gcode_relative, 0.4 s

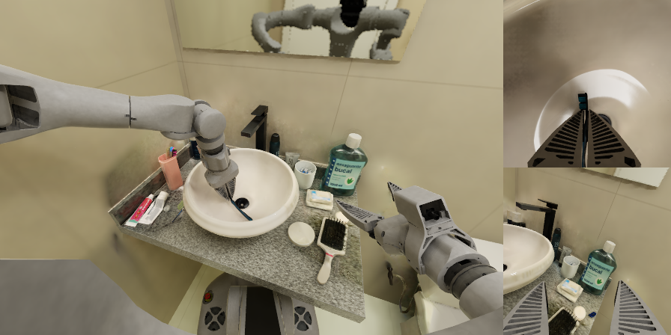R 117 -249 228, 93 3 -36, 15 -94 32, 118. L 278 111 55, 17 -9 -98, 60 -78 17, 6. Base. Camera -226 26 594, 78 0 -63, 0 -100 0

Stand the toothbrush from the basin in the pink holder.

T2 G91 G1 X6.8 Y16.2 Z55.6 A1.8 B-4.8 C-2.4 S0.0
